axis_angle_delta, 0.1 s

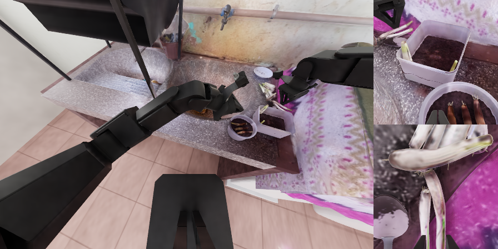R 540 -418 43, -5 -22 -98, 36 -91 18, 15. L 441 -157 113, -1 -93 -38, -100 1 0, 1. Base. Camera 217 26 398, 50 0 -87, 0 -100 0

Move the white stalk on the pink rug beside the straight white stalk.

right position: 0.0 -0.2 -0.1; rotation: -0.26 -0.21 -0.94 1.3; gripper: 1.4
left position: 0.0 0.0 0.0; rotation: 0.97 0.22 0.07 0.1; gripper: 0.1
base: 0.0 0.0 0.0
